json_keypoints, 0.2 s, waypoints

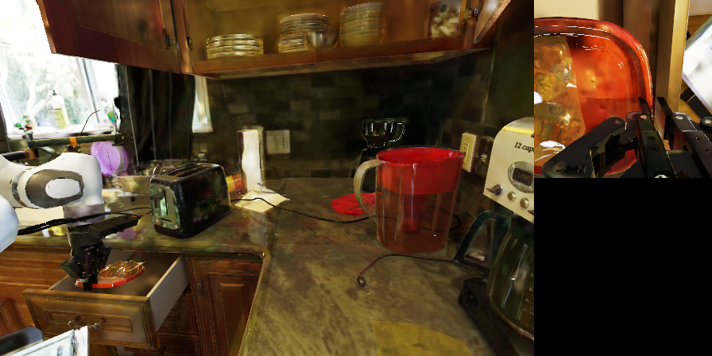R 118 362 164, -14 -16 -98, -67 -71 21, 10. Camera 214 -393 606, 51 81 -29, 83 -55 -6
{"arm": {"points": [134.9, 381.2, 281.6, 128.0, 372.3, 161.2, 108.1, 351.3, 167.5]}}

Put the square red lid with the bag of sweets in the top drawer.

{"arm": {"points": [131.7, 411.3, 262.8, 125.4, 404.2, 142.8, 110.3, 391.5, 146.0]}}
